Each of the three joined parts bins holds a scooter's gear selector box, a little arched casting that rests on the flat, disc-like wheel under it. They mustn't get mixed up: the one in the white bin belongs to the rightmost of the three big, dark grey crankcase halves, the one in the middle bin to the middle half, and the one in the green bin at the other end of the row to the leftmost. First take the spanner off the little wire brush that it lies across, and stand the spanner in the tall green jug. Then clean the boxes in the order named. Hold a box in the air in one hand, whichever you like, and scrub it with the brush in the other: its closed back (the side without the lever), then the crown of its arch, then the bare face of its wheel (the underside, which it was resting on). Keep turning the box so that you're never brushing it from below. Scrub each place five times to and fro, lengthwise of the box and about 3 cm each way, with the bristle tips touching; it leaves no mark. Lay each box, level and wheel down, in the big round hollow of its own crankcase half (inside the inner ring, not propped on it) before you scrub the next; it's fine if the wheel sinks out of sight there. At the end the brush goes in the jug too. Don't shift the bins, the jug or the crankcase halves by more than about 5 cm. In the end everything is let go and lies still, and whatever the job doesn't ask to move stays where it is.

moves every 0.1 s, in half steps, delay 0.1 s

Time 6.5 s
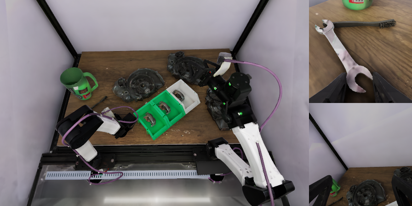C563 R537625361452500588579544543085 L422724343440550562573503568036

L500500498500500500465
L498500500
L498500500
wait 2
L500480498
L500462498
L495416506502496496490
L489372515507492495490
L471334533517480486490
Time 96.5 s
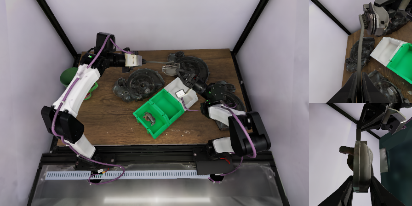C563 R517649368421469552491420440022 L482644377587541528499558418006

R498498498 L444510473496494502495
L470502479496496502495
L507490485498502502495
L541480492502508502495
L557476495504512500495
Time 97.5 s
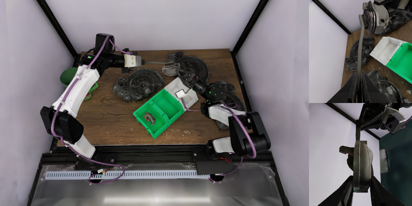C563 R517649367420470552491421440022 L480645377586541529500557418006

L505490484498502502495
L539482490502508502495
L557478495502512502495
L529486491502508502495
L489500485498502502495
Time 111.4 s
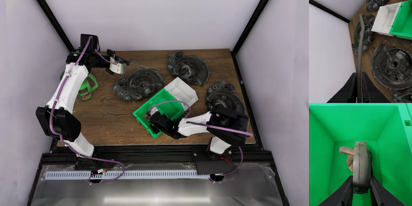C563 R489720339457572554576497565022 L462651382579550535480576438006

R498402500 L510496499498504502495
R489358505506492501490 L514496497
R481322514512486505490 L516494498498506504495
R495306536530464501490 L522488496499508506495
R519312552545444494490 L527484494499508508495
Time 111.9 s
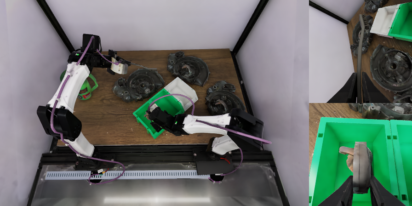C563 R490706337458575551572494569022 L464652381580550533479575437006

R548344571562434486490 L527488492499508508495
R553366579574426481490 L525494490497508510495
R543380576584424480490 L519498492497506510495
R535390574590424480490 L517500494499504510495
R530402567590432482490 L513504491499504510495
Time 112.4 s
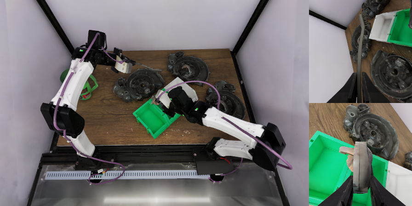C563 R504685352449565556541461582022 L470650380581552526473573438006

R522402564591438488490 L509504491499502510495
R509400557583450496490 L505508490501502510495
R502398548574460501490 L501512490501500510495
R487402535559472510490 L497518488501498508495
R480408524545480514490 L492524483501498508495
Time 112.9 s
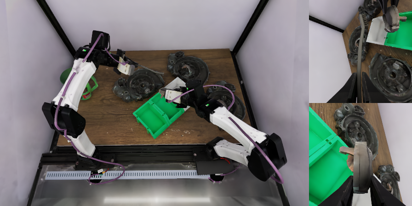C563 R512682360442555560515434574022 L473651377581554523470572437006

R476416516537486517490 L489516485503498506495
R479420512531490517490 L491492493510498505495
R483424514528494519490 L492476497514498503495
R483426514526494519490 L494476499514498503495
R485428515524496518490 L494480499512498503495
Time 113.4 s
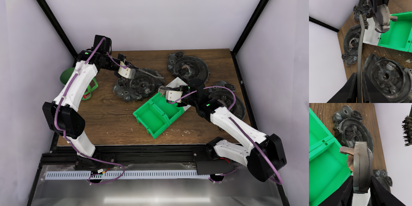C563 R511679360439550561512430570022 L473656376580556521469569435006

R487442513521496514490 L492482499510498505495
R491456513515500509490 L494484499510498505495
R495470512511500507490 L496490500506498503495
R497478510508502505490 L498494500
R499486506
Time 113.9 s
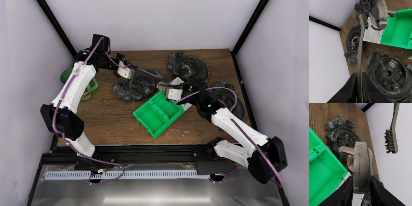C563 R510673361435542563515426565022 L472653375579556524468572438006

R500492504
R500496502
hold
hold
L497508492502498500495
L492518483504494500495
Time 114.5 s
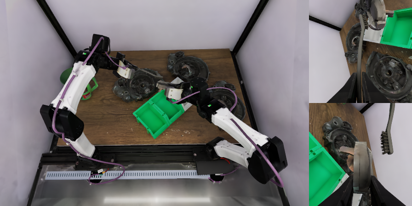C563 R510672362435540564516425564022 L472653375579556524468572438006

L490524477506496499495
L492522477506496499495
L495514487506498499495
L497516494
L516520498498502500495
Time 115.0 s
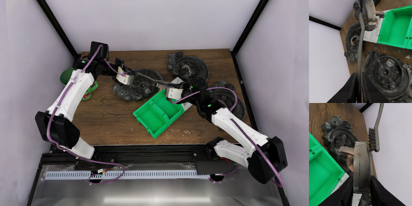C563 R510672362435540565516424563022 L470656371579555528469575441006

L534522497496504500495
L552520499494508499495
L560524500492510501495
L522526504492502501495
L485524509492496503495
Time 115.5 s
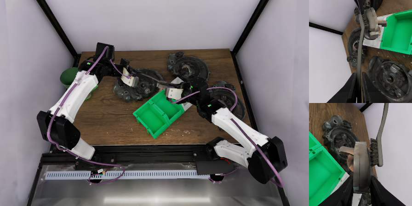C563 R510673362436541564516425564022 L478657369581553524467576445006

R500494502 L453518506492490503495
R500494502 L437516504490486503495
L466518499490492503495
L505516492492502501495
L541518492492508501495
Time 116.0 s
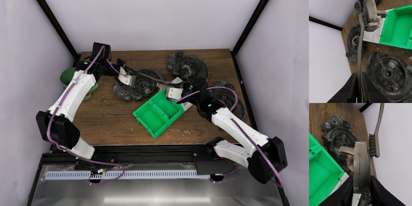C563 R510672362436541565516424564022 L472657371579554528469576442006

L555518493494512501495
L524518498492506501495
L488520503492498501495
L455520504490492503495
L438518502490488503495
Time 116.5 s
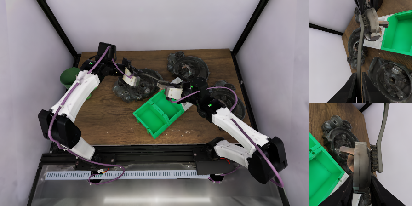C563 R510672362435541565516425564022 L477656370581553526467577445006

L468518497490494501495
R500504498 L507516491490502501495
R500506498 L541516488492510501495
R500506498 L557518489492512501495
R500506498 L527518494492506501495
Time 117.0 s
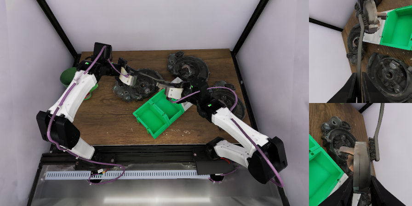C563 R510671362435540565516424563022 L475656371580553528468576444006

R500504500 L490522501490498501495
R502504500 L453522504488492501495
R502504500 L438520502488488503495
R502504500 L468520497490494501495
R500504498 L509514489490504501495
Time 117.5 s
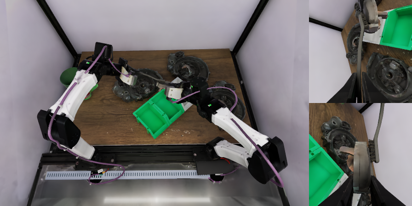C563 R510671362435540565516424563022 L472657372579554529469576442006

R500504498 L543514486492510499495
R500506498 L557516489492514499495
R502504500 L527516494492508499495
R502504502 L490518499490500501495
L456518502490492501495
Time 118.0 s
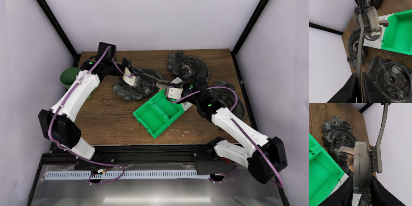C563 R510671362435540564516424564022 L478656370581553526467577445006

L440518498490490501495
L468518495490494501495
R502504500 L507514489490504501495
R502504500 L543514488492510499495
R500504498 L559516489492514499495
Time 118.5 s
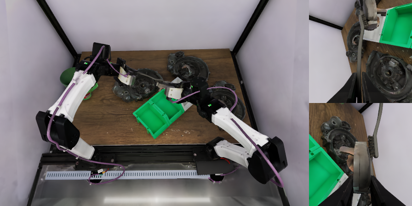C563 R510671362435540565516424563022 L473657371579554528469576443006

R500504498 L529518495492508501495
L490520501490500501495
L456518502490492501495
L440516500490490501495
L449500507490492501495
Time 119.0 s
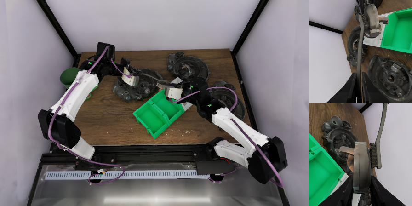C563 R510672362435540565516424563022 L474657372579554528468576443006

R498502498 L467478513490498499495
R498496498496496502490 L488452523501498486495
R498490500492494503490 L501432536513498473495
R502478502481492506490 L505438529544500460495
R501466506475490510490 L508430521579502451495
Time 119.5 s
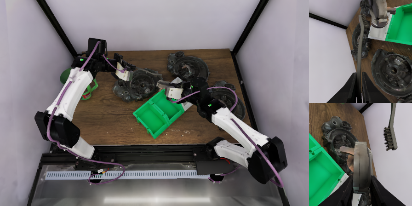C563 R510672362435541564517425564022 L470651375581549533474580446006

R501454510469490511490 L505430492609506448495
R499452506465488513490 L504404480636508446495
R498462502463488511490 L499406464649514452495
R498474496461488510490 L492428439655516458495
R497486494465490507490 L489452429645518469495
